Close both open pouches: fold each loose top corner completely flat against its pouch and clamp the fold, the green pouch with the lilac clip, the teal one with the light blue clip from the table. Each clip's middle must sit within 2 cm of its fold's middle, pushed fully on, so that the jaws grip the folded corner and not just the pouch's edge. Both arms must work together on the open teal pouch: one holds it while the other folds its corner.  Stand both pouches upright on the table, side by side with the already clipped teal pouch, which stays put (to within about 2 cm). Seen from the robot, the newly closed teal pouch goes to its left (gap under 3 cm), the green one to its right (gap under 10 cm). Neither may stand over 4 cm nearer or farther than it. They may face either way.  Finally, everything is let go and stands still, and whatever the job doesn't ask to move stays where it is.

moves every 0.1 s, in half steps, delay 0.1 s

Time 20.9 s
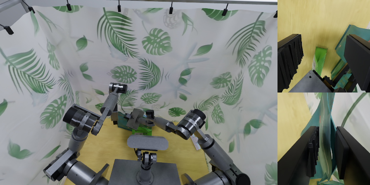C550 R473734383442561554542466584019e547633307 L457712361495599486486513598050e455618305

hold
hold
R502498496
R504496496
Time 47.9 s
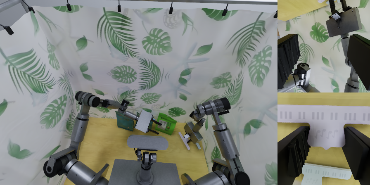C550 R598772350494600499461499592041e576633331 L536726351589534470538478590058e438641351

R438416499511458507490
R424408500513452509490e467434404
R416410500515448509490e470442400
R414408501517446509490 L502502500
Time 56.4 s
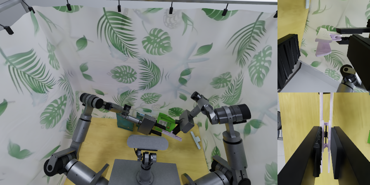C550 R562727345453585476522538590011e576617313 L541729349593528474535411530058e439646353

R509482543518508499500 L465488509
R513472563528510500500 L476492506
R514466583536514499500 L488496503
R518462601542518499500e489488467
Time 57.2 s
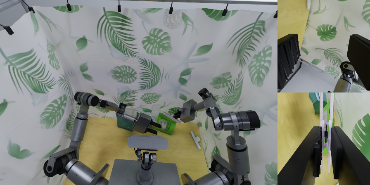C550 R566718374454586521539498592011e575613306 L535727350593528475535411530058e435643354

R501506508
hold
hold
hold
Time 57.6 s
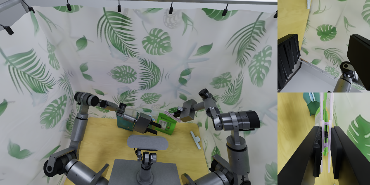C550 R567719375454586523539496592011e575613306 L535727350593528475535411530058e435643354

R500502500
R500504500
R500504500
R500504500
R500504498
R500504498
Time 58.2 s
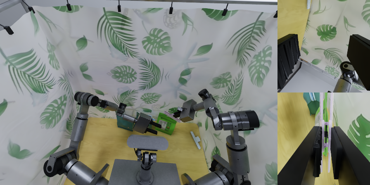C550 R566720375454586523539496592011e575613306 L535727350593528475535411530058e435643354

R502504500498498500500
R502504500
R500506500
R500506500
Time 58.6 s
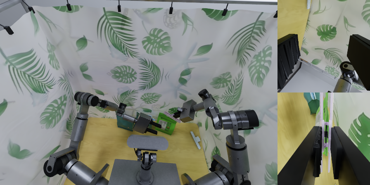C550 R567721375454586522538497592011e575614307 L535727350593528475535411530058e435643354

R502504500
R500504500
R500506500
R500504498
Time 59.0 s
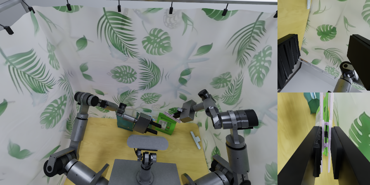C550 R567721375454586522538497592011e575614308 L535727350593528475535411530058e435643354

R500504500
R500504500
R502506500
R500506500
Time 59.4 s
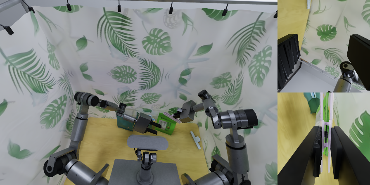C550 R567722375454586522538497592011e576614308 L535727350593528475535411530058e435643354

R500504500
R500504500
R500506500
R500506500
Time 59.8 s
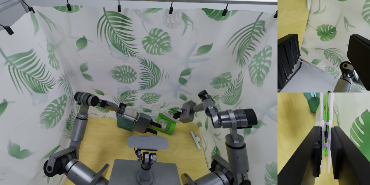C550 R567723375454586522538497592011e576614309 L535727350593528475535411530058e435643354

R500504500
R500504500
R500506500
R500506500
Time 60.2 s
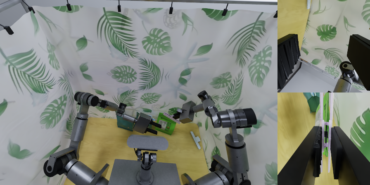C550 R567724375454586522538497592011e576615309 L535727350593528475535411530058e435643354

R500504502
R498504502
R498506500
R500506500
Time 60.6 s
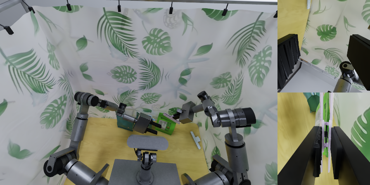C550 R567725375454586522538497592011e576615310 L535727350593528475535411530058e435643354

R500504500
R500504500
R498504500
R498504500
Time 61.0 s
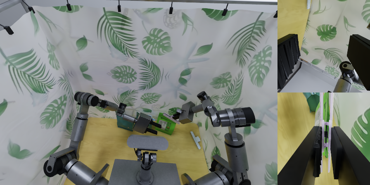C550 R566726375454586522538497592011e576615311 L535727350593528475535411530058e435643354

R498504502
R498504502
R498506500
R498506500
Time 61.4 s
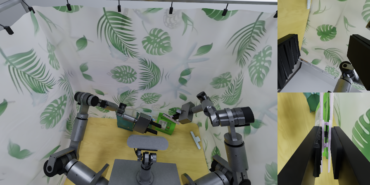C550 R566727375454586522538497592011e575616311 L535727350593528475535411530058e435643354

R498504500
R500504500
hold
R498504500
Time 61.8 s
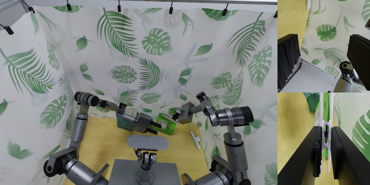C550 R566728375454586522538497592011e575616312 L535727350593528475535411530058e435643354

R498504502
R498504502
R498506500
R500506500
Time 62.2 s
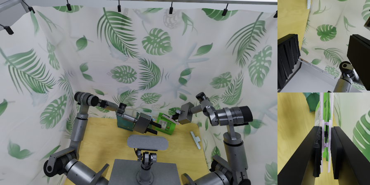C550 R565729376454586522538497592011e575616312 L535727350593528475535411530058e435643354

R500500500
R500500500
R500500500
R502498500
R502496498
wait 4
R500500500500500500526
R500500500500500500526
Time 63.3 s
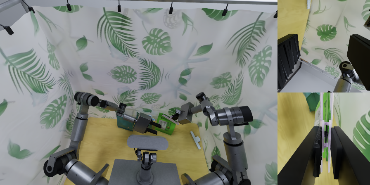C550 R566729375454586522538497592030e575617312 L535727350593528475535411530058e435643354

R500500500500500500507
hold
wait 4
R504496500
R506490498
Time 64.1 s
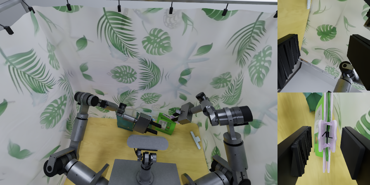C550 R566729375454586522538497592037e575616312 L535727350593528475535411530058e435643354

R516486495500498496500
R527484492500496494500
R547504490499490482500
R565524487498486472500
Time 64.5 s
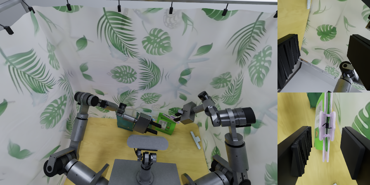C550 R572727373459589519534496594037e574617312 L535727350593528475535411530058e435643354

R579556486497480462500
R591582485496474452500
R593590483494470450500e441566537
R595594483492470450500e439576539
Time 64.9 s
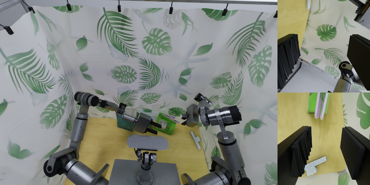C550 R591742371488598512513489599037e566625316 L535727350593528475535411530058e435643354

R597596481490470449500
R595596479490470449500
R581582484493474454500
R571574483491476461500
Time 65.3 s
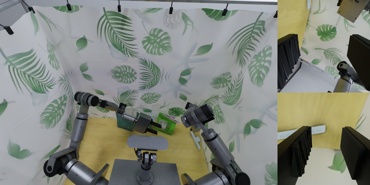C550 R611761368523597508488494599037e555642323 L535727350593528475535411530058e435643354

R549552486494482474500e485548519
R531534490497490484500e499524514
R512516493498496494500
R502504498
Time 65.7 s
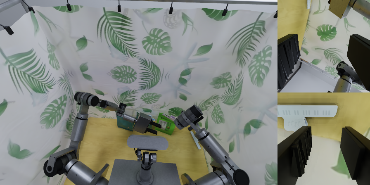C550 R619769366536593508478500598037e551651326 L535727350593528475535411530058e435643354

hold
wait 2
R502506502
R504512502
R508522503
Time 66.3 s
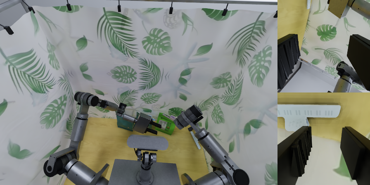C550 R620770366536593508478500598037e552652327 L535727350593528475535411530058e435643354

R510532503
R512534501
R510530501e522508524
R510526501e522504522
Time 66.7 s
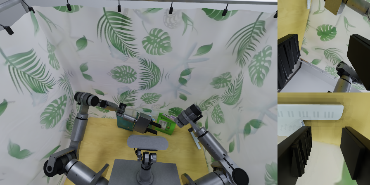C550 R622776367536593509478499598037e554655331 L535727350593528475535411530058e435643354

R508522499
R506518500
R506518502
R504512498
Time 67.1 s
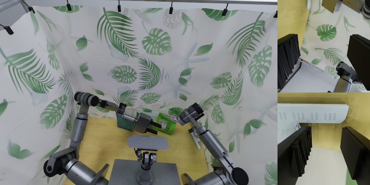C550 R623780368536593508478500598037e557657334 L535727350593528475535411530058e435643354

R501506492
R491504485498500502500
R483502481498500506500e514476503
R466502481499500510500e522466504
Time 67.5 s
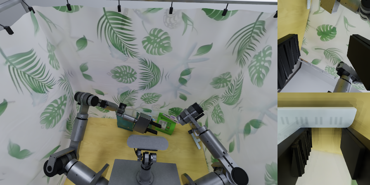C550 R622782365535594508478500597037e559655334 L535727350593528475535411530058e435643354

R450502480497500516500
R444502482495500518500
R444502480495500518500
R444502482497500518500
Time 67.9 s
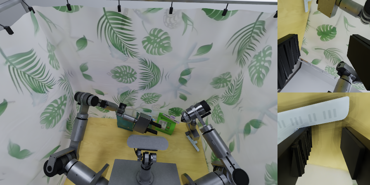C550 R611782361523597505477500597037e563648335 L535727350593528475535411530058e435643354

R444502482497502518500
R446498482495500516500
R451494484495500516500
R467480492499500510500
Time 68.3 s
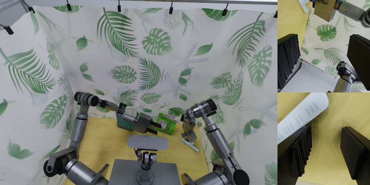C550 R599782357510599502478500597037e567643334 L535727350593528475535411530058e435643354

R482470499500500506500e494476480
R494474502
R502478504
R500488502
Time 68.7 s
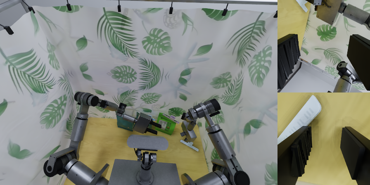C550 R597777356507600502478500598037e567639332 L535727350593528475535411530058e435643354

hold
hold
hold
R504498498498492500525 L498500498492500503500
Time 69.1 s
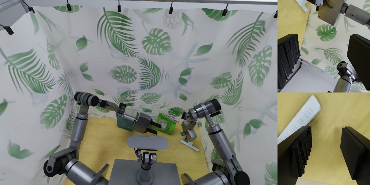C550 R597776357507600502478499597037e568638331 L535727350593528475535411530058e435643354

R508496493496484500525 L494500494484500505500
R515490487494470500506 L487500491473498508500
R521486484492456499500 L485498487461498513500
R524482478490444499500 L481492481449498516500
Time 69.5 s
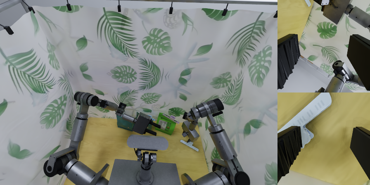C550 R600774354508600499456504590062e571636332 L532727348591528470540422549058e435643354

R530480474488436499500 L478488478443498518500
R526484478488444499500 L480484475441496519500
R521486482490452499500e502492494 L482478473441496519500
R515490487494466500500e491498493 L484480475449498516500
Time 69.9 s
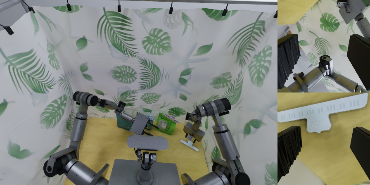C550 R606771349510599494422512561062e575633331 L528723342588524460547458578058e434642354

R512492493496480500500 L486482477457498513500
R506496496498490500500 L491488485469498510500
L495494490480498506500
L498496494490498503500
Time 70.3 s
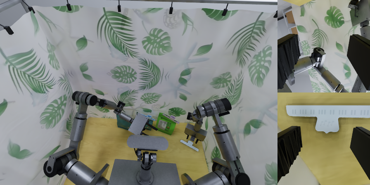C550 R607770348510599493416512553062e574632331 L526720339587521455548482586058e433642354

Re490504497
Re490504499
hold
hold
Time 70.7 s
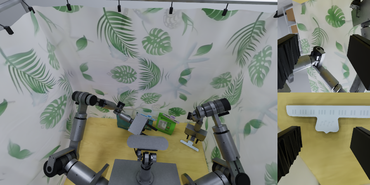C550 R607770348510599493416512553062e574632330 L526720338587520455548483586058e433642354

hold
hold
hold
hold
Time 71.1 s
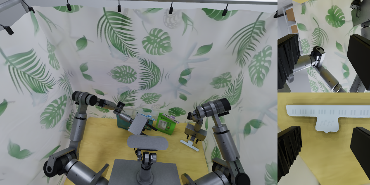C550 R607770348510599493416512553062e574632330 L526720338587520455548483586058e433642354

R500504500
R500510500
R502520498
R504528496
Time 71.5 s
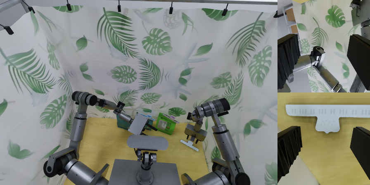C550 R608772348511599493416512553062e574634332 L526720338587520455548483586058e433642354

R504532494
R504532496
R502530496
R502524496e497522514
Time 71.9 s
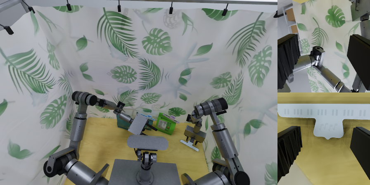C550 R608778347510599493416512553062e575638336 L526720338587520455548483586058e433642354

R502520496
R502518498
R502512498
R502506498
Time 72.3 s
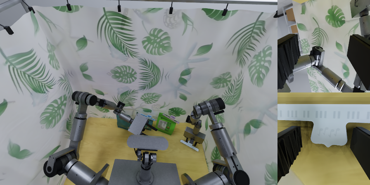C550 R609782347510599493416512553062e575641338 L526720338587520455548483586058e433642354

hold
hold
hold
hold
R500500500500498500471
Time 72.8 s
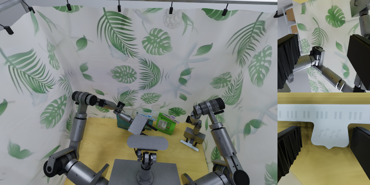C550 R609782346510599493416512553062e576642338 L526720338587520455548483586058e433642354

R500500500500498500471
R500502500500500500491
R500500500500500500493
R500500500500500500493
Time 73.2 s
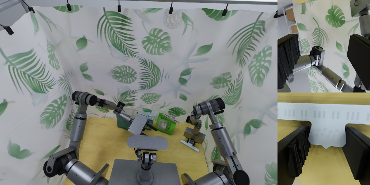C550 R609782347510599493416512553041e576642338 L526720338587520455548483586058e433642354

R500500500500500500493
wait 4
R500496500
R500492500
R500488500
R500486500
R500488502
R500490500
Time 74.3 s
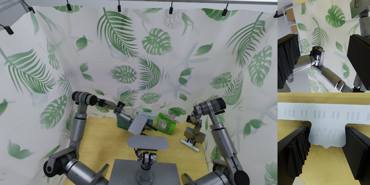C550 R609780347510599493416512553041e576640337 L526720338587520455548483586058e433642354

R500496500
hold
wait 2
R500490500
R498480500
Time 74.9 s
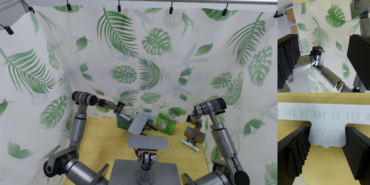C550 R609778346510599493416512553041e575638335 L526720338587520455548483586058e433642354

R480460500502498504490
R466442497503498508490
R444420498505498512490
R428408498507496515490
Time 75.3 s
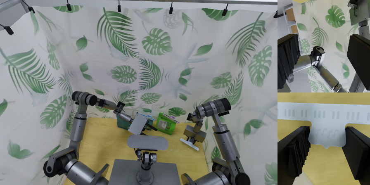C550 R601766345505600494415507553041e574628326 L526720338587520455548483586058e433642354

R416402498510494519490
R409402497510494519490
R403410489509494515490e465454382
R398414484511494513490e458466373
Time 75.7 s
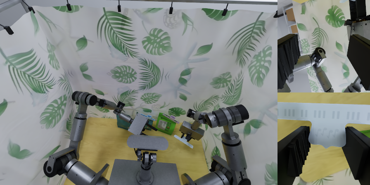C550 R582746343491600500413493549041e570615304 L526720338587520455548483586058e433642354

R396420478513494507490 L502500500
R392424472512492505490 L504502498
R406436475512492503490 L510502495
R418444480512494503490e503492406 L514502493
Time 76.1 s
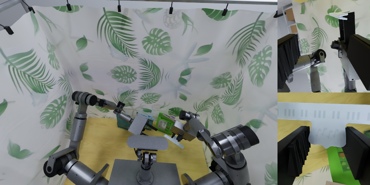C550 R560731337486599507412485544041e563611279 L526720338587520456548483586058e434642354

R445462486508496501490e518488446 L521504488
R461474489 L529508486
R482488495 L531508482
R496498500e525486506 L531508482
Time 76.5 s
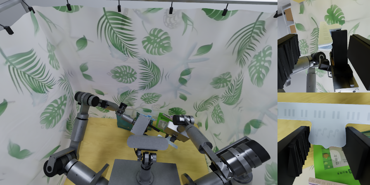C550 R550725334485598510411483542041e564610269 L532721336587520456547484587058e437643353

R500500500e531480514 L523506486
R498500496 L515504491
L508500497
hold
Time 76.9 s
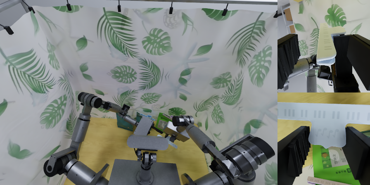C550 R550724334485598510411482542041e567609269 L535722334587520456548484586058e440644352

hold
hold
hold
hold
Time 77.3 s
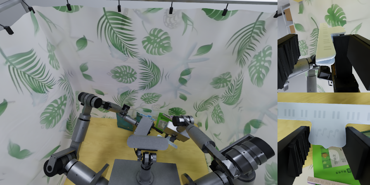C550 R551724335486598510411483542041e567609269 L535722334587520456548484586058e440644352

L500500500500500500460
L500500500500500500460
L500498500500500502479
L500498498500500502490
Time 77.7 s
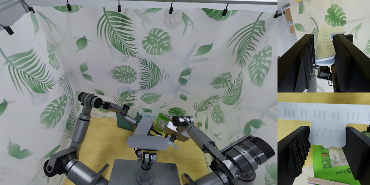C550 R551724334486598510411483542041e567609269 L536722334587520456547484587019e440644352

L500498498500500502494
L500498500500500502494
L500498500500500500494
L500500500500500500505
